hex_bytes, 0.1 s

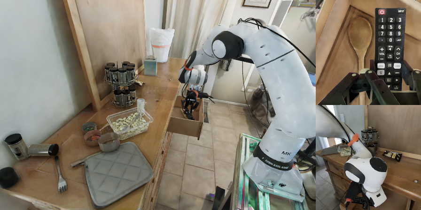R 252 640 928, -11 96 -27, -98 -15 -15, 43. Camera 505, 3 53 85, 100 -5 0

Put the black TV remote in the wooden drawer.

7CD80987F800800800F8C
